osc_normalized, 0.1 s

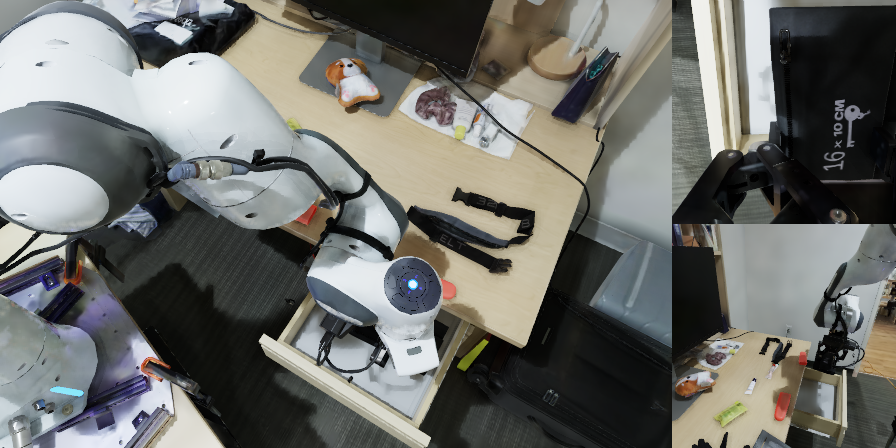R 461 -333 29, 8 4 -100, 95 29 9, 65. Camera 231 -433 931, 30 34 -89, 74 -67 0

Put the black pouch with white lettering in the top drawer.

[0.010, -0.005, -0.089, -0.004, -0.003, 0.004, 0.43]
